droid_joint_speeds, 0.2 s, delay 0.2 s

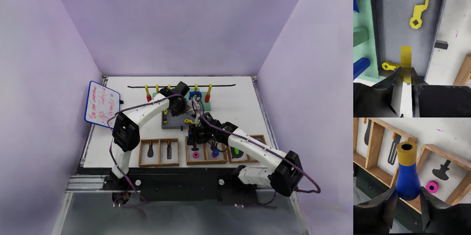R joints 42 70 51 -35 -12 29, 180 -65 132, 28 54 -79, 37 -82 -44, 35. L joints -41 118 107 -57 6 43, 359 5 125, 22 -32 -92, -97 -11 -19, 12. Camera -165 7 950, 52 1 -86, 0 -100 -1

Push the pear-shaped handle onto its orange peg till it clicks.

[-0.03, 0.17, 0.22, -0.52, -0.08, 0.22, 1.00, -0.01, 0.25, -0.14, 0.27, -0.08, 0.03, 1.00]
